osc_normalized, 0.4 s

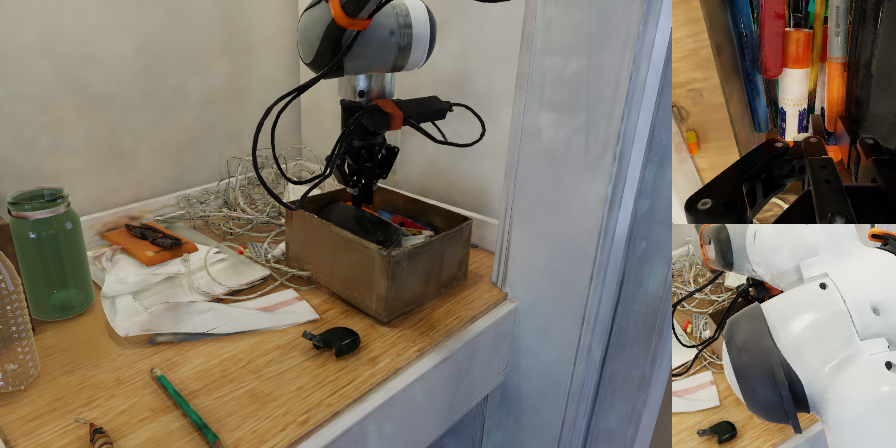R 690 -288 104, 2 -1 -100, 23 97 0, 17. Camera 141 387 424, 62 -69 -39, -74 -67 0

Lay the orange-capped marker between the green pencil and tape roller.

[-0.015, 0.022, 0.066, 0.000, 0.002, 0.004, 0.46]
